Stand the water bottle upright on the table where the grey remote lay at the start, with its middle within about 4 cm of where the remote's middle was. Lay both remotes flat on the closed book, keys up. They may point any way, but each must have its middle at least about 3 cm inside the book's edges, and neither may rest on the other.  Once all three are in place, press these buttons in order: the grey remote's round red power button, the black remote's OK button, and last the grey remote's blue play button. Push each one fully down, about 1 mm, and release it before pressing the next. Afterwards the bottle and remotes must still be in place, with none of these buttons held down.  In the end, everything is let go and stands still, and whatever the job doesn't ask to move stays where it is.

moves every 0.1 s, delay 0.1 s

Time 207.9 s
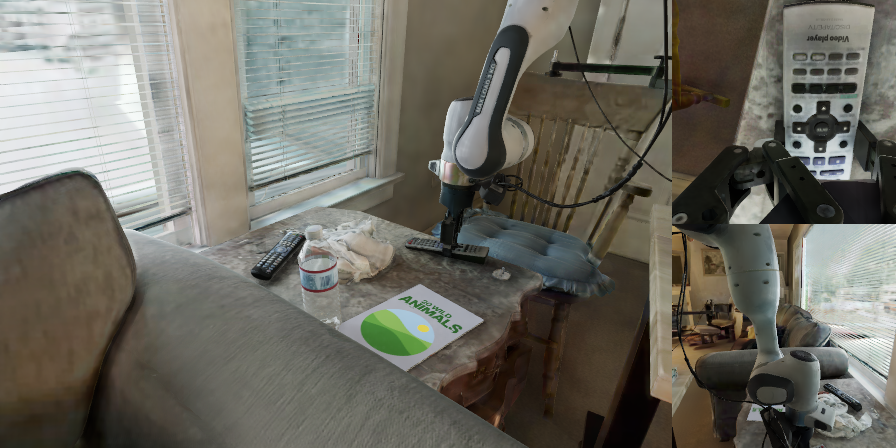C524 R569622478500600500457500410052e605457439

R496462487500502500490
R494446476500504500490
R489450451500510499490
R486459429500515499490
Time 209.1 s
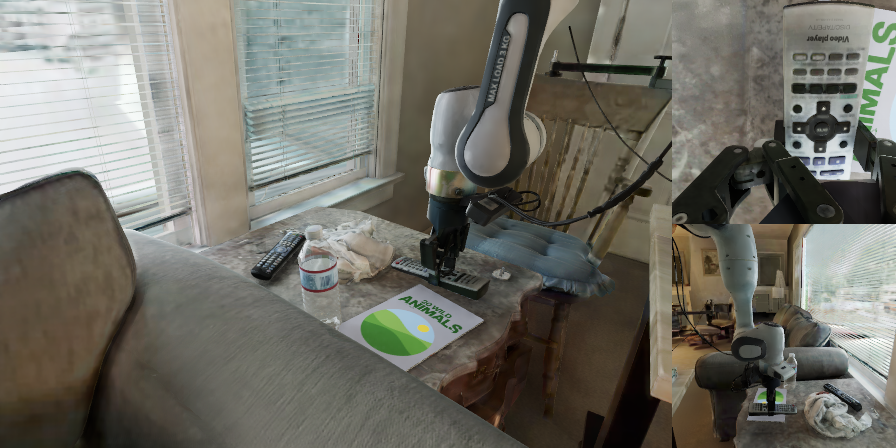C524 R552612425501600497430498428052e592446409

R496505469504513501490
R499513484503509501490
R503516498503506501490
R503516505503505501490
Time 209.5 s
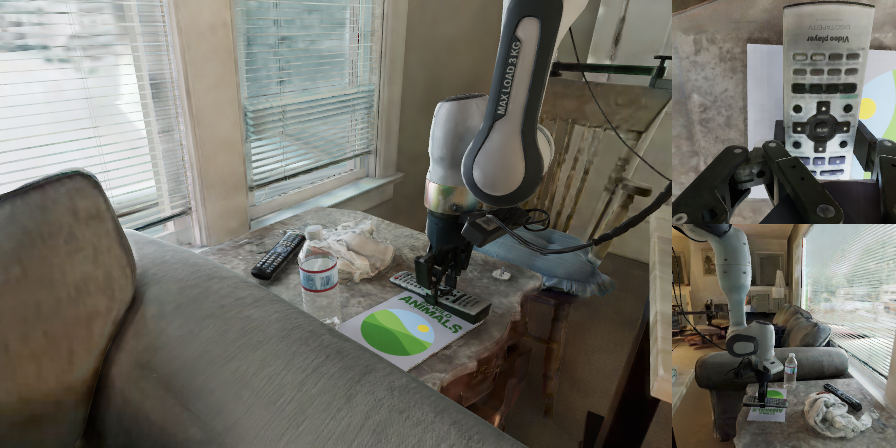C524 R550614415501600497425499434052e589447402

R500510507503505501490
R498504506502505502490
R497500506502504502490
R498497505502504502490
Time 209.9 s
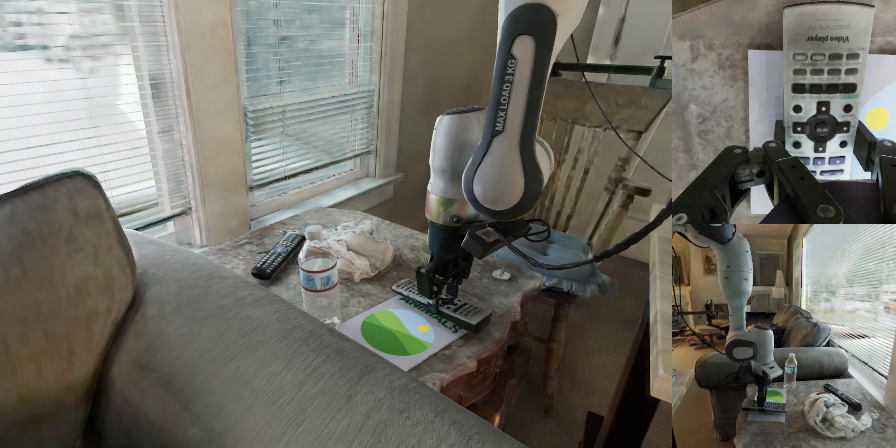C524 R551617416502600498425500434052e587450402

R499497504502504502490
R499497504502504502490
R500497503502503501490
R502498501
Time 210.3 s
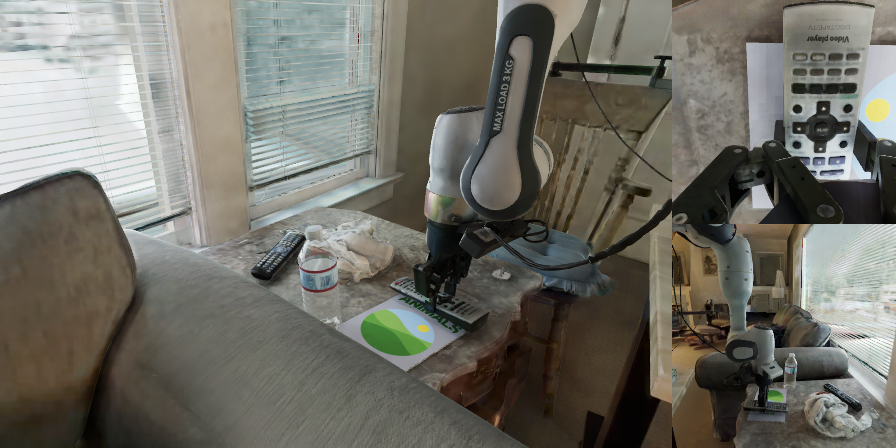C524 R550617417500600499423499436052e587450402

R503498500
R503498499
R502498499
R501498499
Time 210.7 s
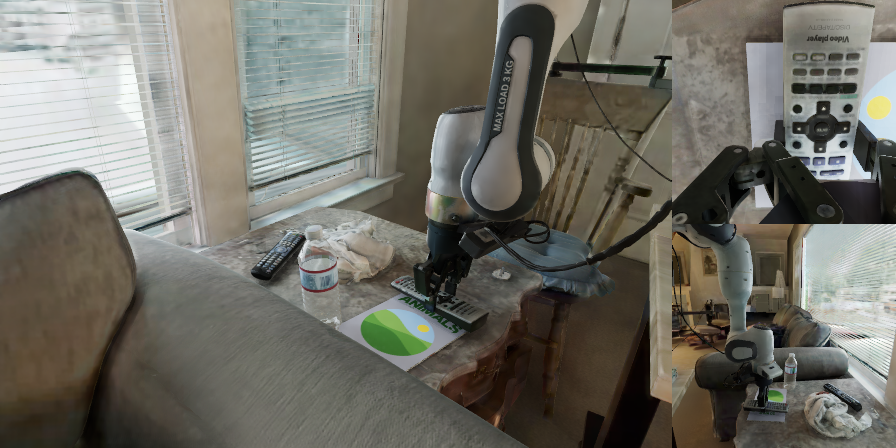C524 R550617417500600499422500437052e587450402

R501498500
R501498501
R501498501
R500498501
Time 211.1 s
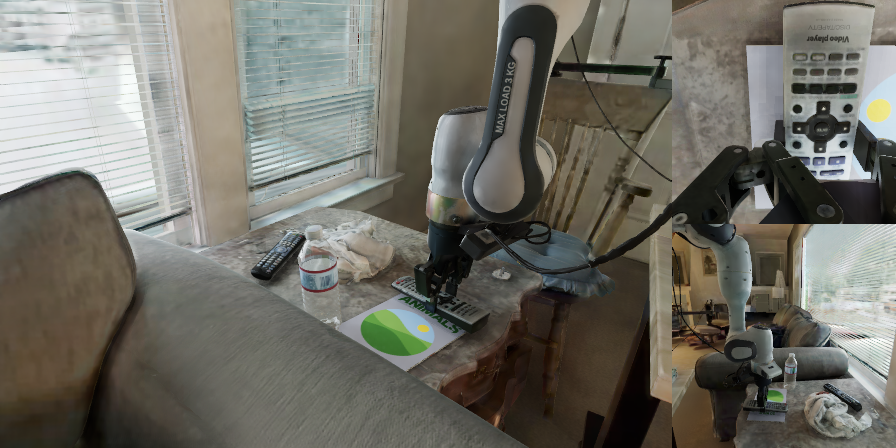C524 R550617417500600500423500437052e587450401

R500498501
hold
hold
hold
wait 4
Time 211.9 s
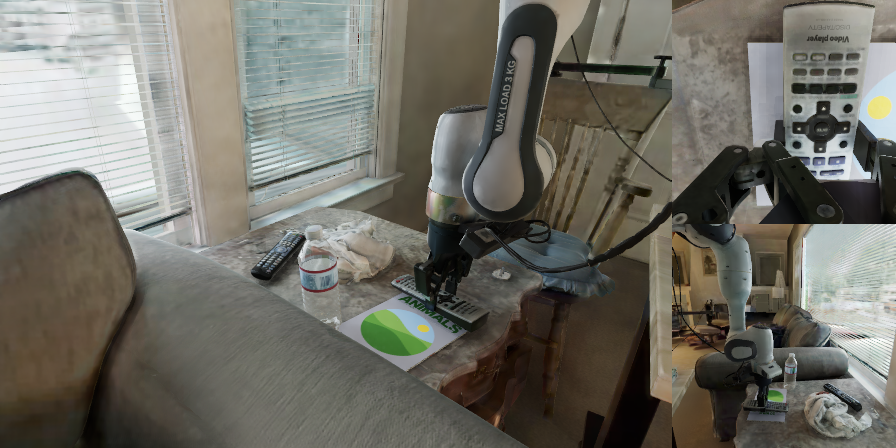C524 R550617417500600500422500437051e587450401

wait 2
R500504500
R500507500
R500509500
R500512501
R500514501
R499516501
R498517501
R497517501
R495516502
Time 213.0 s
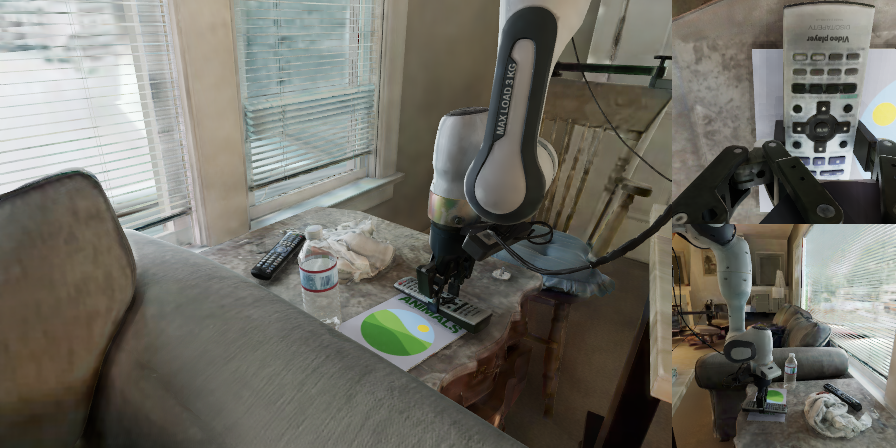C524 R552618417501600500422501437051e586451401

R494514502
R494513502500500501521
R494512502500500501521
R494511502500500501521
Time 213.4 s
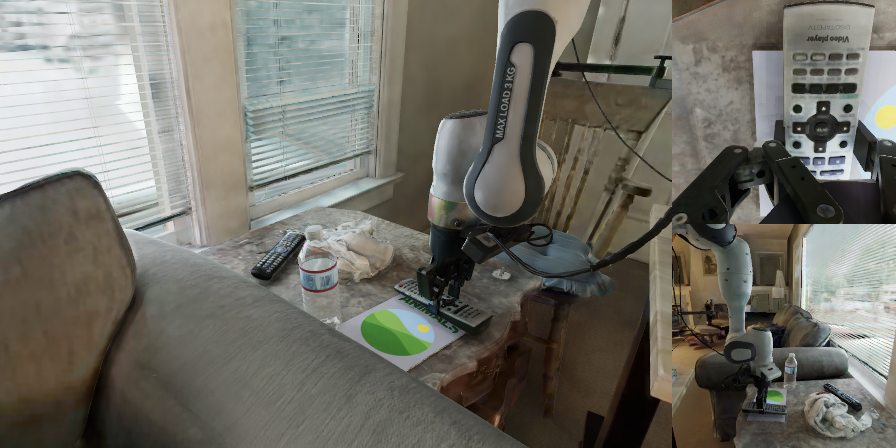C524 R552619417501600500422501437058e586452401

R495511502500500501514
R497509501499500501505
R499506500
R500503500
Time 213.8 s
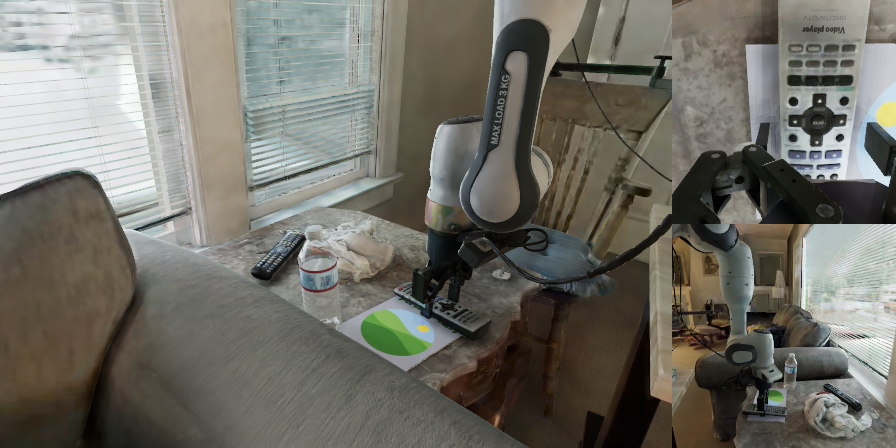C524 R550622417500600500422500438072e585454402

hold
R500498499
R500497499
R500497499
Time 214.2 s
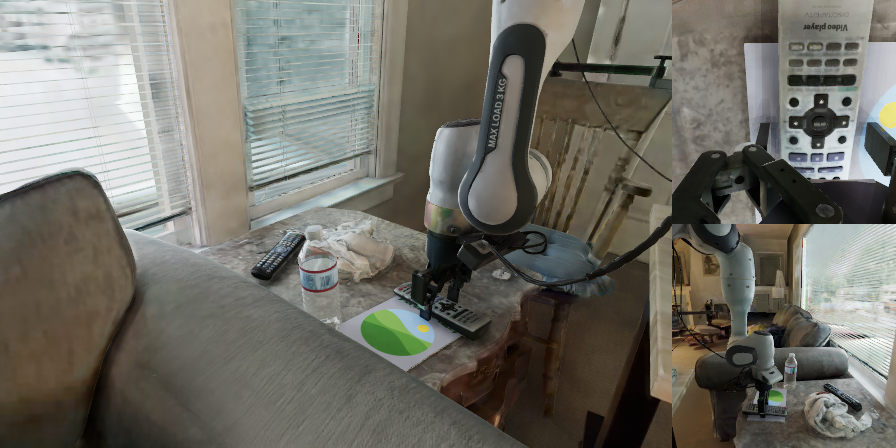C524 R550622417500600499422500437072e585455403

R501497500
R501485500
R501473500
R499449499
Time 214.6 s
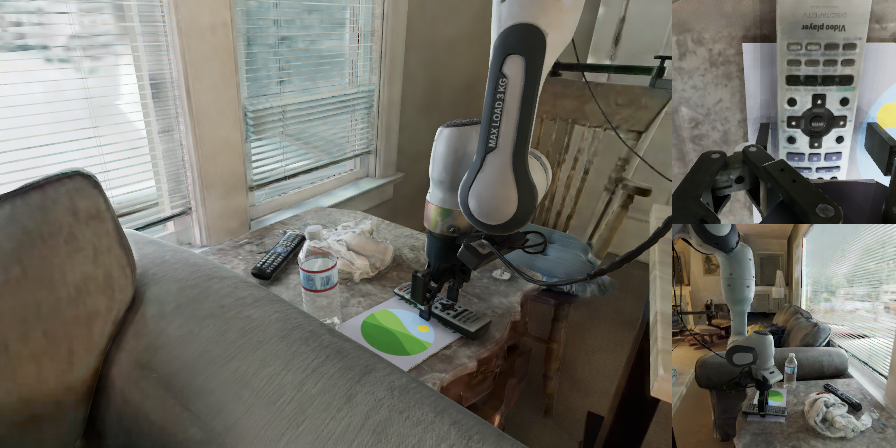C524 R549621417499600499422499437072e586452402

R499429498
R487416494500507498500
R474410489500514497500
R459414482499521497500
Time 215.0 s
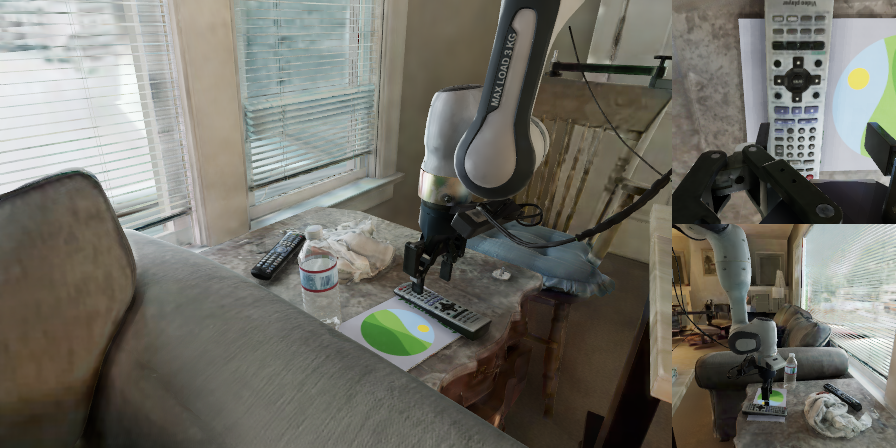C524 R541600419498600500419499442072e593440396

R449422477499525498500
R441431477499527498500
R438438481499528498500
R435445485499527498500
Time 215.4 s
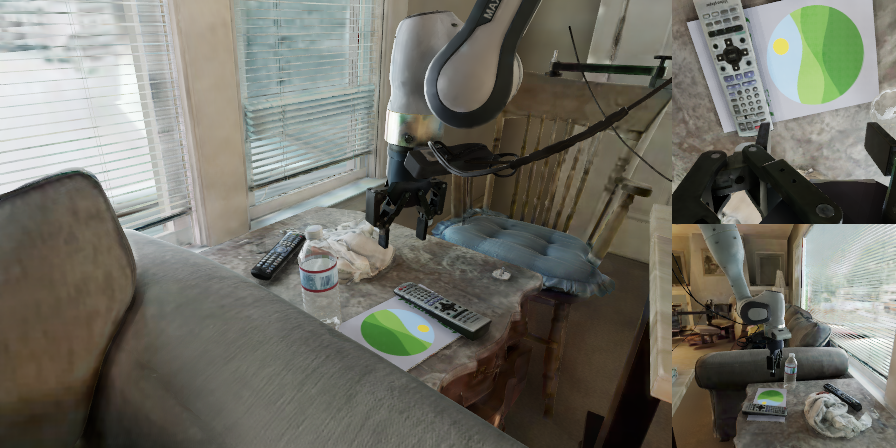C524 R525581413498600500408498460072e599431387

R433450487500527498500
R435466488500525497500
R437482488500524497500
R446502489501521497500
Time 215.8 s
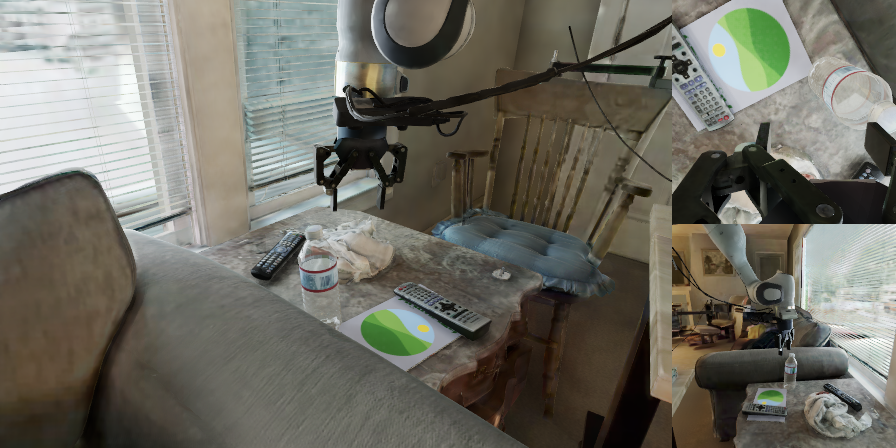C524 R506566409497600498401497484072e598432383

R453516491502518496500
R466520492501513496500
R474518492501510497500
R483512492500507498500
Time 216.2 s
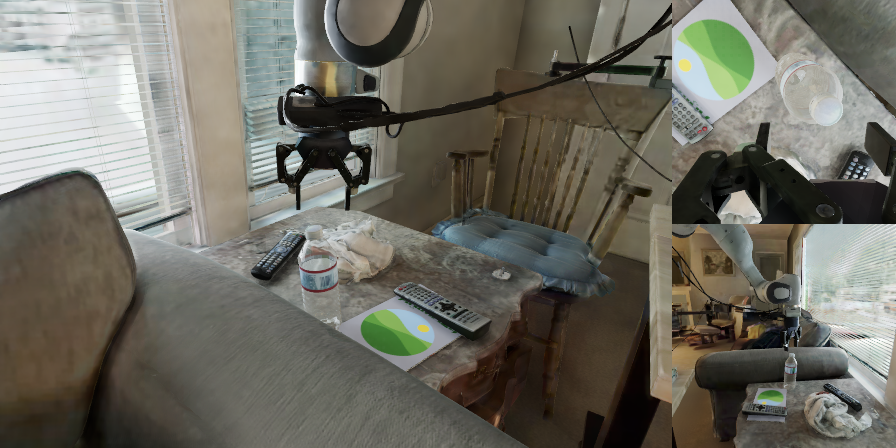C524 R495569409498600500400498497072e593438381

R490506492499505498500
R494502492499504498500
R497500491499503498500
R498499491499503498500
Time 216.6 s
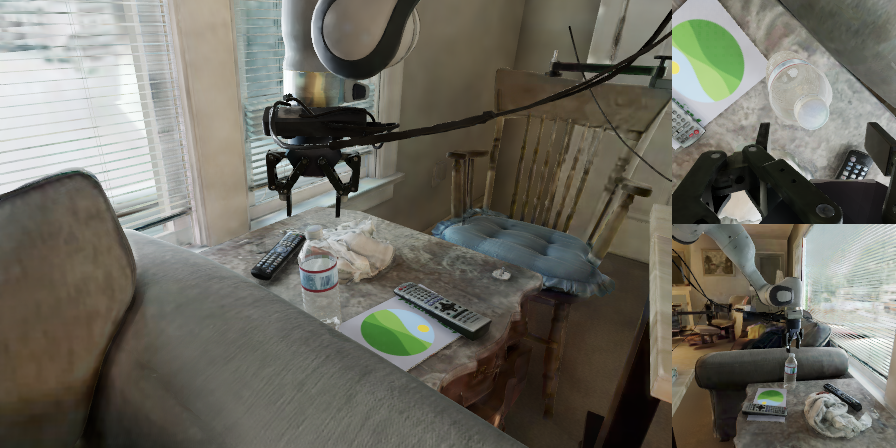C524 R493571409499600501400499499072e590442380

R499500491499503498500
R499501492
R499502494
R499502497
